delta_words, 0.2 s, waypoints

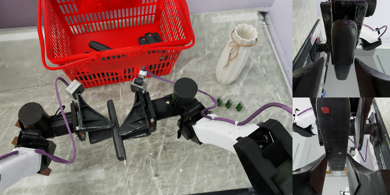R -64 660 229, -96 0 -26, 0 100 0, 35. L -95 668 246, 97 1 23, 0 -100 3, 60. Camera 870, 0 90 44, 100 0 0

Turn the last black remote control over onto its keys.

R right 0 tipaway 0 close 35 L right 4 up 8 away 9 tipaway 2 ccw 1 close 1
